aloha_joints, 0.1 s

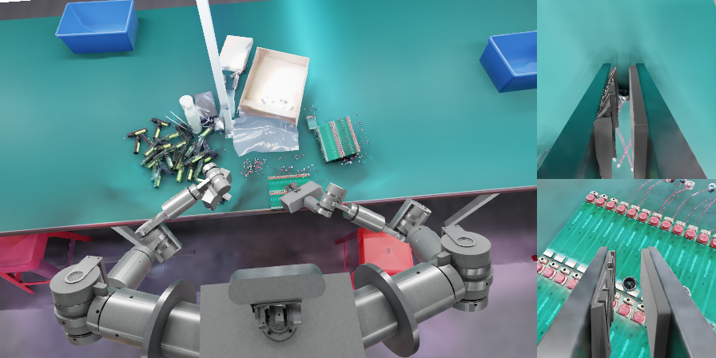R joints 135 -68 -143 -91 14 69 41, 528 -99 58, 68 36 -63, 45 -89 -3, 13. L joints 40 83 -35 -66 -39 101 60, 507 207 14, 0 0 -100, -86 51 0, 6. Camera -105 10 1381, 46 -2 -89, -8 -100 -2
[0.693, 1.441, -0.611, -1.151, -0.687, 1.766, 1.048, 0.06, 2.357, -1.191, -2.500, -1.581, 0.238, 1.207, 0.720, 0.13]

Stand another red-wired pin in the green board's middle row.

[0.695, 1.446, -0.611, -1.162, -0.685, 1.774, 1.036, 0.02, 2.368, -1.192, -2.490, -1.602, 0.248, 1.236, 0.712, 0.18]
